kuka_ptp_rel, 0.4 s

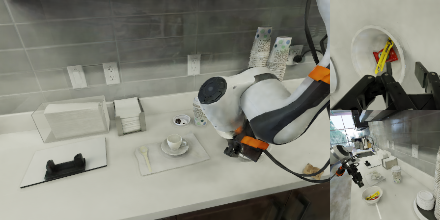R joints 22 12 -8 -140 -47 129 52, 434 -5 98, -2 -60 -80, -2 80 -60, 41. Camera 219 508 527, 69 -54 -48, -64 -77 -5

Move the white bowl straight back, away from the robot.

PTP_REL {A1 0.02, A2 0.21, A3 -0.02, A4 0.19, A5 0.31, A6 -0.12, A7 -0.45}
GRIP(40.4)
